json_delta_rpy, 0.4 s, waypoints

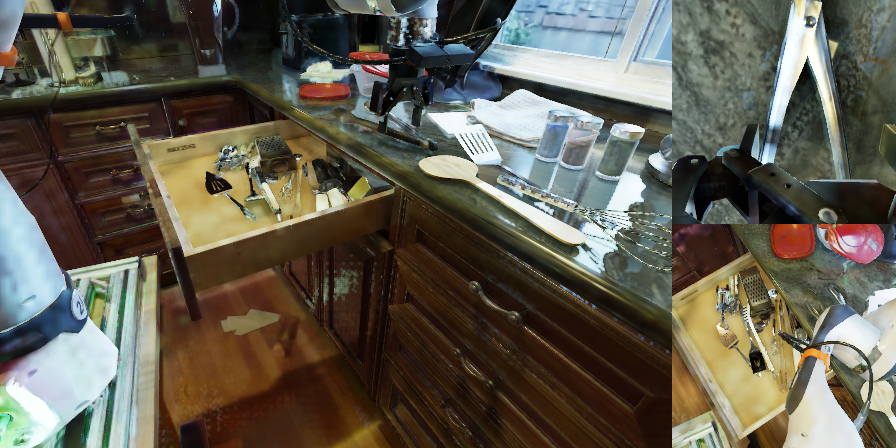R 636 286 22, -2 0 -100, -99 -16 2, 84. Camera 220 -392 293, 31 78 -55, 93 -37 0

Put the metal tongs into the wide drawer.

{"arm": {"position": {"x": 9.5, "y": 4.5, "z": -6.6}, "rotation": {"roll": 0.2, "pitch": -1.2, "yaw": 0.2}}}
